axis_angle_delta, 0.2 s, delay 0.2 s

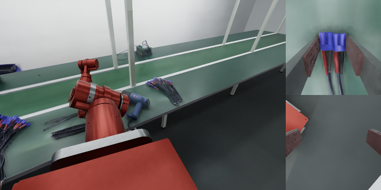R 369 -414 157, 13 -6 -99, 62 -78 13, 94. L -1 830 14, 10 1 -99, 18 -98 0, 35. Base. Head 71 34. Camera 68 56 609, 25 77 -58, 95 -31 0

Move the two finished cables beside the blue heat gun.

right position: 0.0 0.0 0.0; rotation: -0.50 0.56 -0.66 0.1
left position: 0.0 -0.1 1.5; rotation: -0.59 0.01 -0.81 0.2; gripper: 3.0
base: 0.0 0.0 0.0
